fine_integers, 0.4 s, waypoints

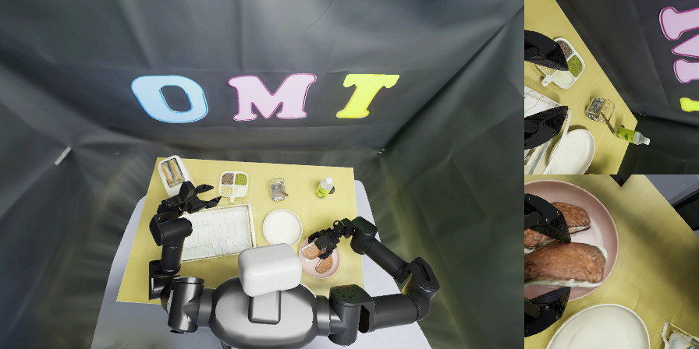R 261 -241 52, -26 34 -90, 80 60 0, 71. L 449 243 286, 56 -60 -58, -73 -68 0, 55. Camera 46 9 1357, 43 3 -90, 6 -100 0
26141,-24101,5214,-12186,-24487,-2751,7058,44855,24315,28552,22977,-9991,11948,5465

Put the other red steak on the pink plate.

25941,-24114,2414,-12232,-24448,-2739,3576,44857,24298,28551,23002,-9979,11943,5510
